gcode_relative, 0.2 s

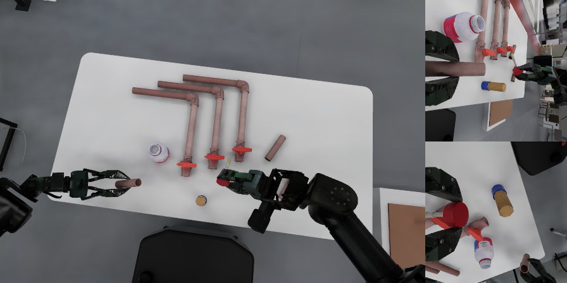R 412 -69 117, 5 71 -70, 43 62 66, 42. L 359 238 113, 16 -89 -42, -98 -18 0, 25. Camera 358 -42 964, 20 3 -98, 14 -99 0

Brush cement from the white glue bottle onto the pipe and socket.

T1 G91 G1 X-7.0 Y-21.5 Z-16.4 A-3.1 B-5.2 C4.6 S0.0
T2 G91 G1 X0.0 Y0.0 Z0.0 A0.0 B0.0 C0.0 S0.0
